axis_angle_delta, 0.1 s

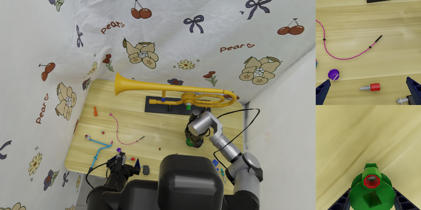R 376 -127 23, 0 0 -100, -77 -63 0, 53. L 242 213 109, 80 -14 -58, -16 -99 2, 103. Camera 20 56 1292, 41 2 -91, 7 -100 1

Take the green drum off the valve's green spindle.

right position: 0.1 0.1 -0.2; rotation: 0.77 -0.49 -0.41 0.1; gripper: 1.2
